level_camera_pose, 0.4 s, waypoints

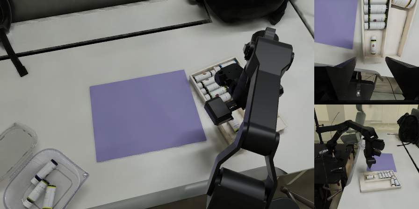R 208 625 291, 4 100 0, 91 -4 42, 71. Camera 747, 0 89 45, 100 1 0
R552656323504600500591496542071

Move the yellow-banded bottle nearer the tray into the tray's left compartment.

R552655322505600501591496542070
